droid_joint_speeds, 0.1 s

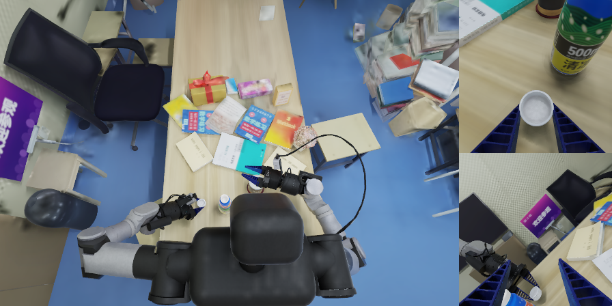R joints -6 -33 13 -106 -117 49 -139, 357 -19 257, 37 93 3, 75 -28 -60, 64. L joints -15 80 -62 -107 -18 -14 32, 263 198 53, 33 -70 -64, -90 -43 0, 41. Camera 13 42 1261, 39 1 -92, -3 -100 -2

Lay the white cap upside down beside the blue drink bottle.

[0.02, 0.10, -0.10, 0.01, 0.07, 0.08, 0.03, 0.38, 0.02, -0.38, -0.05, 0.35, -0.07, -0.01, 0.13, 1.00]
